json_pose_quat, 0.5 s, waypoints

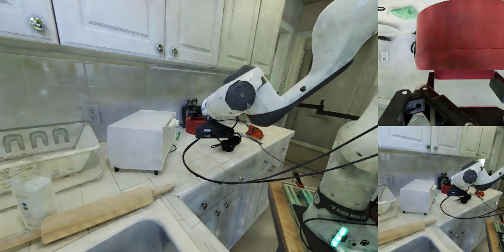R 521 -98 243, 47 -80 -38, 86 50 1, 74. Camera 362 535 399, 29 -91 -31, -94 -32 6
{"arm": {"position": [0.521, -0.098, 0.243], "rotation": [0.486, 0.417, 0.718, -0.274], "gripper": 0.074}}

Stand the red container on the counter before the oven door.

{"arm": {"position": [0.535, -0.097, 0.119], "rotation": [0.467, 0.453, 0.695, -0.307], "gripper": 0.034}}
